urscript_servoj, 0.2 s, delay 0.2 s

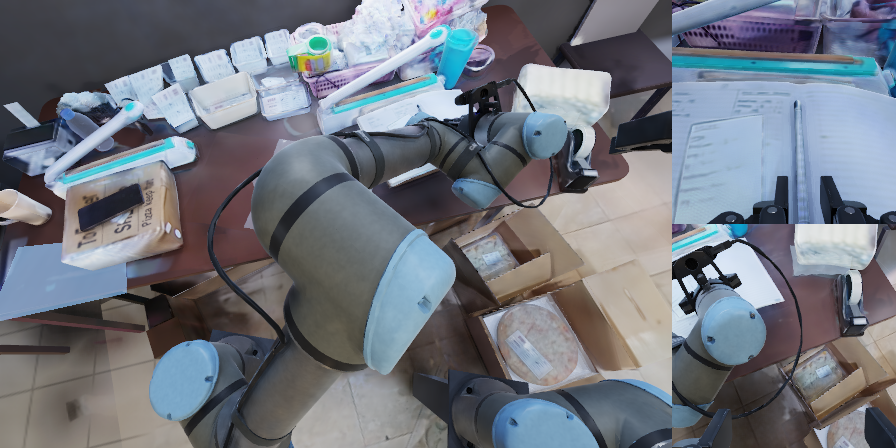R joints -72 -53 -112 -79 83 16, 368 -339 427, 47 -1 -88, -1 -100 0, 87. L joints -127 -134 -80 -35 135 299, 661 -150 128, 66 40 -64, 53 -85 1, 24. Camera 80 -10 760, 39 14 -91, 15 -98 -8
servoj([-1.2579, -0.9307, -1.9510, -1.3792, 1.4413, 0.2872]) # right
rq_move(1) # right
servoj([-2.2186, -2.3429, -1.3908, -0.6027, 2.3520, 5.2264]) # left
rq_move(184) # left

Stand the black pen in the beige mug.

rq_move(0) # right
servoj([-2.2187, -2.3487, -1.3901, -0.6021, 2.3526, 5.2253]) # left
rq_move(185) # left
